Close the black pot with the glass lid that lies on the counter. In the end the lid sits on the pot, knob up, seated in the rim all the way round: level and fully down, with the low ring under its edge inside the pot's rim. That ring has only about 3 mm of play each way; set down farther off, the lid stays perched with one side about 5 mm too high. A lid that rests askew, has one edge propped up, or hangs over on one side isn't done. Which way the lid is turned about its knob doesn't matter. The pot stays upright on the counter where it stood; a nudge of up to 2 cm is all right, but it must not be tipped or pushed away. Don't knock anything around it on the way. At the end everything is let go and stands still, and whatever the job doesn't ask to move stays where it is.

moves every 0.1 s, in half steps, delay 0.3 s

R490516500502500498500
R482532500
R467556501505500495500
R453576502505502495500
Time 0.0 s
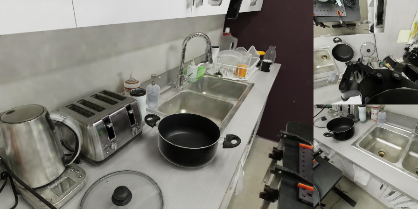C527 R530507349481597483440475424088e660440334

R452578506507502495500
R447584507507502495500
R447584509507502495500
R445586511507504495500
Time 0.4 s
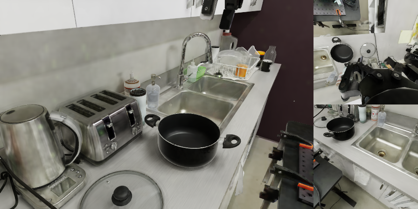C527 R526514348483597483440476424088e655439335

R459562512507504497500
R457562511507504497500
R453564510509502498500
R445572509509502498500
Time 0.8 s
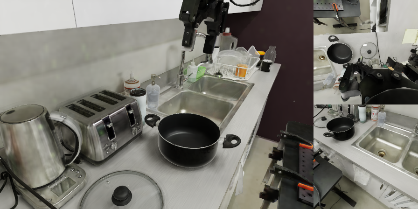C527 R520526347486598485439479423088e646438338

R453556508507502497500
R449560507507502497494
R445564509507502497494
R439572509507504497495
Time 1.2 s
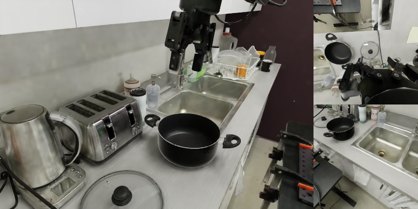C527 R515536347488598487439482423088e637438341

R451558508505504497500
R449562507505502497500
R445566507507502497500
R440574505507502497500
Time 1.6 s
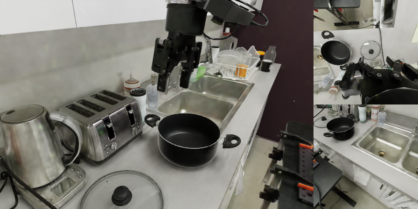C527 R509546348490599490438486423081e628439344

R450558504505502497500
R448564503505502497491
R446568503505502497491
R440576501507502497493
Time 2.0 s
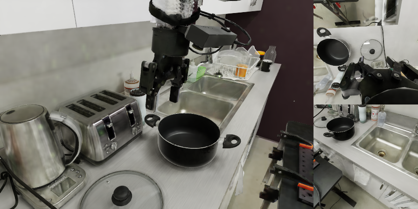C527 R504556348492599492438489422081e618442348

R451560500
R449566501
R448570503506502499500
R443580506507502497500
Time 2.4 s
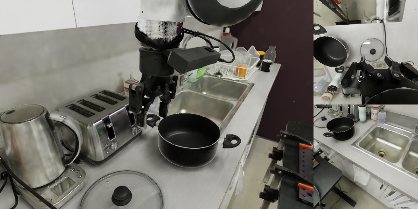C527 R498566348495600494438492422072e608446352

R454564504506502499500
R452570504506502499492
R450574506506502499492
R448582505506502499493
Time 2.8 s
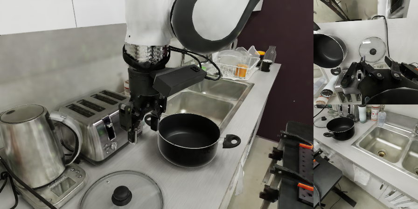C527 R493576348497600495438494422073e599452355

R456564505506502499500
R456570505506502499500
R456576507506502499500
R454584506506502499500
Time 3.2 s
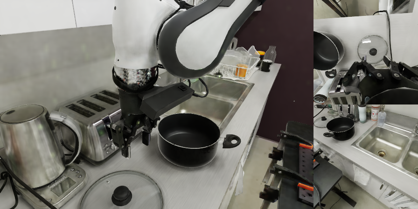C527 R489586348499600496437497422065e590458356

R460568506506502501500
R464566507505502503500
R468560505505502503500
R472554506505502503500
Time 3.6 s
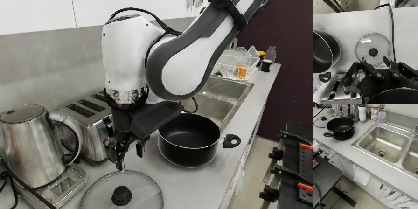C527 R485597348501600498437499422065e583465357

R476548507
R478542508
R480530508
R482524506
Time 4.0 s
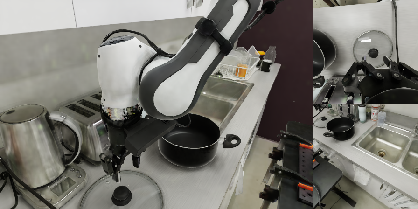C527 R482605347501600498437499422065e578472357

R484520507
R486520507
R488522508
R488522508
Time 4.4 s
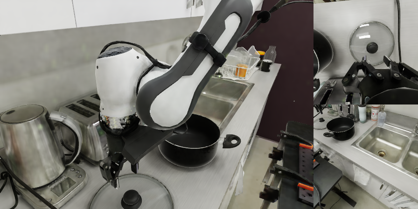C527 R481610347501600498437499423065e575475357

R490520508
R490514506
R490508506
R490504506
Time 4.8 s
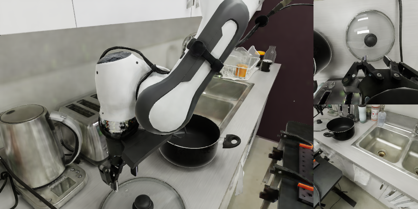C527 R480613347501600498437499423065e574477357

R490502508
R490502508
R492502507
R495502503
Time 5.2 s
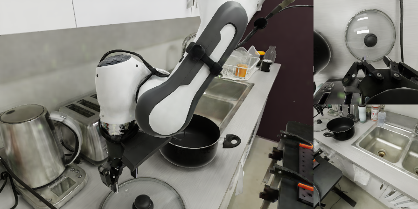C527 R480614347501600498437499423065e573478357

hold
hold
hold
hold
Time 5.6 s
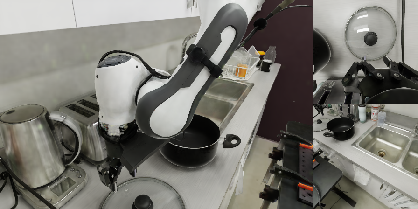C527 R479614348500600500436500423065e573478356

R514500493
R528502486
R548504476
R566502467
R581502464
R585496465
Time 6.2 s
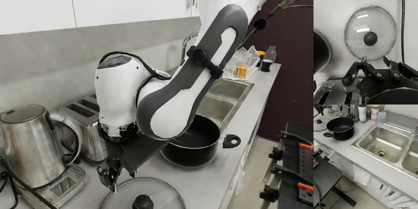C527 R479615347500600500436500423065e573478355

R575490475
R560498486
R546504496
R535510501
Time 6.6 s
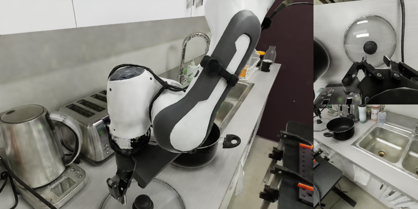C527 R487619342500600499436499423065e574477354

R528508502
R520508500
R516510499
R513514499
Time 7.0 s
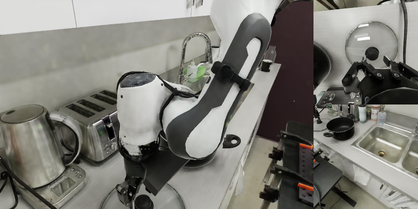C527 R492621340500600500436500423065e575475353

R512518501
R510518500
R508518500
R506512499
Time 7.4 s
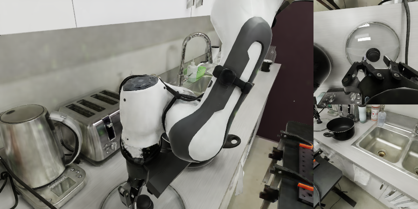C527 R493623340500600500436500423065e574476352

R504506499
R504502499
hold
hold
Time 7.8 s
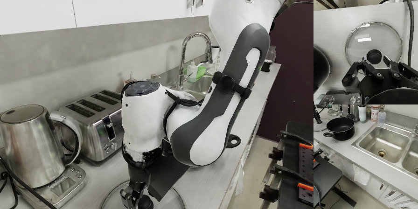C527 R493625340500600500436500423065e573477352

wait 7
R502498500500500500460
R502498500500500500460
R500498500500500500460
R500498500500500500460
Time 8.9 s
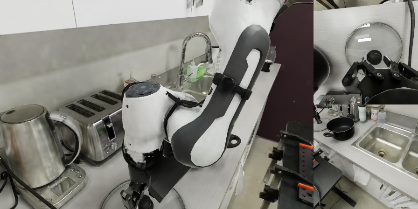C527 R494625340500600500436500423064e573477352

R502498500500500500460
R502498500500500500460
R502498500500500500460
hold
